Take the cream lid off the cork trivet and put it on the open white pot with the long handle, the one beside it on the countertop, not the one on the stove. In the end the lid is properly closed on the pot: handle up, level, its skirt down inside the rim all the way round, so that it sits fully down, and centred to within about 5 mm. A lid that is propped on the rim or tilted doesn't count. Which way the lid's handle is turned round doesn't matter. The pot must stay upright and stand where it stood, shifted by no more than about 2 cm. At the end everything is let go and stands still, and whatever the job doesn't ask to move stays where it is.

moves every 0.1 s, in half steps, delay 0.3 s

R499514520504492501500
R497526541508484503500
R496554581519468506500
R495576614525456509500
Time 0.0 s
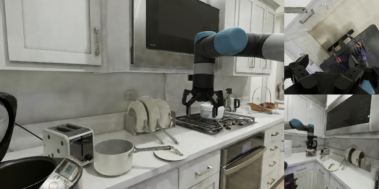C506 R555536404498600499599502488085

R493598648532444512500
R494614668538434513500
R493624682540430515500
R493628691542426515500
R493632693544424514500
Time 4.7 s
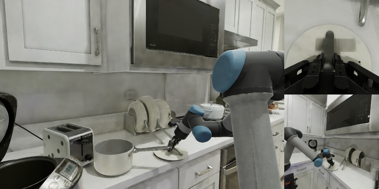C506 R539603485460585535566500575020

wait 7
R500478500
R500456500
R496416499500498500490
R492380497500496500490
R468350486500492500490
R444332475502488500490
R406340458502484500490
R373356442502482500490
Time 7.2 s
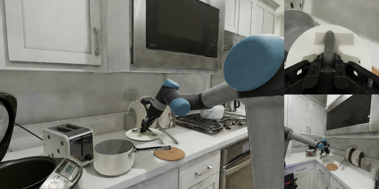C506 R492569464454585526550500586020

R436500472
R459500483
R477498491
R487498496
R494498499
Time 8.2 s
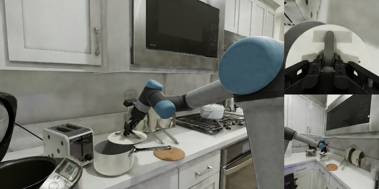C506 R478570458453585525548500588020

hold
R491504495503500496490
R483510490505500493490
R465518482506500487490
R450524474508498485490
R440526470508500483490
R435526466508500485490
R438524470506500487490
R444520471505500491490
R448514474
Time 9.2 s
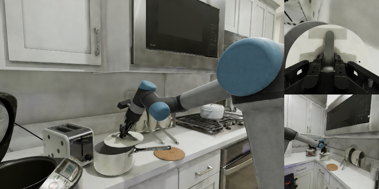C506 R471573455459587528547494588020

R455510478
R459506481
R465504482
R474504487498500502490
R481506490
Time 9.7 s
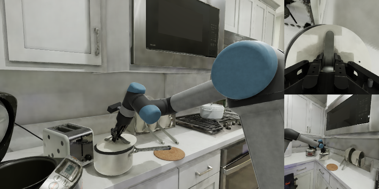C506 R463575451463588530547490588020

R489510493497500506490
R494514497495500511490
R498516498494500513490
R502520500492500515490
R504520501492500515490
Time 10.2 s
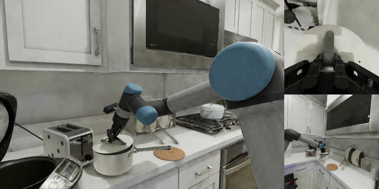C506 R460576449460587529547492588020

R506520501492500513490
R506516501493500511490
R506512501495500507490
R506510501
R504508501
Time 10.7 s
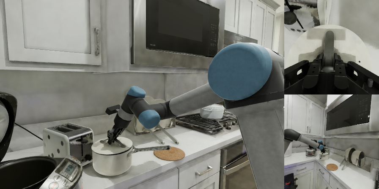C506 R460578449454585526547498588020

R504506501
R504506501
R504504501
R504504499
hold
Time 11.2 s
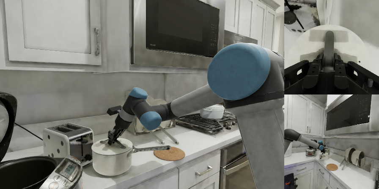C506 R460578449453585525547500588020

hold
hold
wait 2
R500500500500500500540
R500498500500500500540
R500498500500500500540
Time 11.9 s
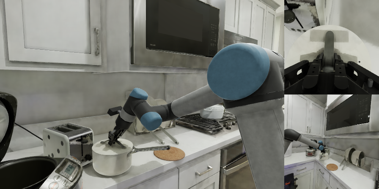C506 R460579449453585525547500588020

R500498500500500500540
R506484497500500500540
R509470495500500500540
R528448484500500500530
R543428476500500500525
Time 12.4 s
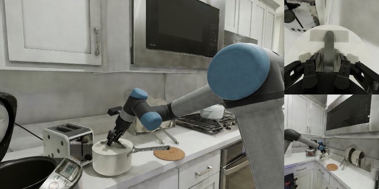C506 R460579449453585525547500588057

R566416465500500500519
R585412455500500500507
R591420452
R591430452
R575446458
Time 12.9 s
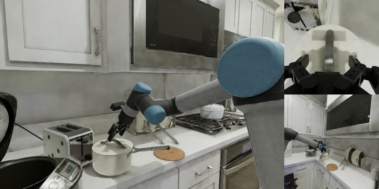C506 R468569445453585525547500588085

R562458466
R541472476
R526482484
R513490492
R508494497
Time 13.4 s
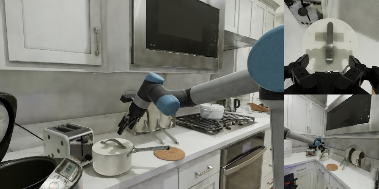C506 R478561440454585525548500588085

R502496498
R502498500
hold
hold
hold
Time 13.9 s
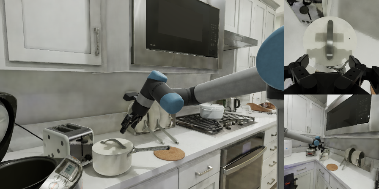C506 R480560438453585525547500588085

hold
hold
hold
hold
hold
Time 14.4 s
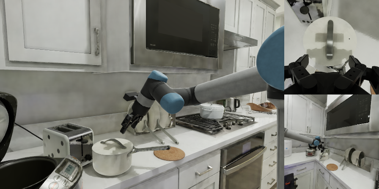C506 R480560438453585525547500588085

hold
hold
hold
hold
hold
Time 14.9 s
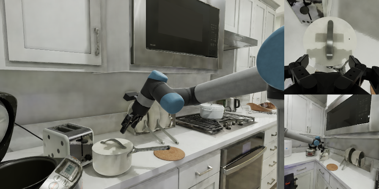C506 R480560439453585525547500588085

done
